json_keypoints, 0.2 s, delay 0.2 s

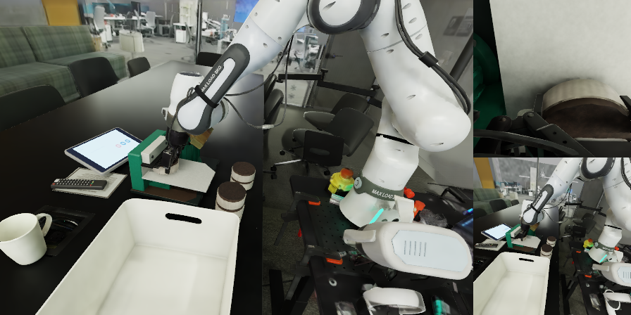R 650 -129 92, 17 0 -98, 11 99 2, 78. Camera 429 561 583, -1 -86 -52, -99 -6 13
{"arm": {"points": [629.5, -128.1, 210.3, 644.9, -177.5, 91.4, 655.7, -79.7, 92.9]}}

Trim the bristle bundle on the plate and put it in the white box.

{"arm": {"points": [578.3, -119.6, 206.8, 595.4, -152.2, 88.8, 602.5, -93.2, 88.5]}}
